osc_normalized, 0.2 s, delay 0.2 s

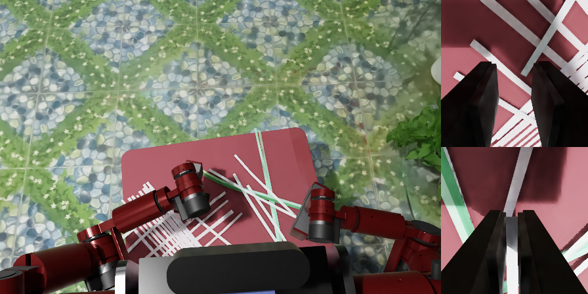R 249 -235 45, 0 0 -100, -85 52 0, 7. L 319 94 81, 0 0 -100, -97 26 0, 22. Camera 13 19 1246, 38 -2 -93, -6 -100 -1

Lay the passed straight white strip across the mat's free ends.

[0.013, 0.070, 0.009, -0.001, 0.001, 0.072, 1.00, 0.000, 0.000, 0.000, 0.000, 0.000, 0.000, 0.44]
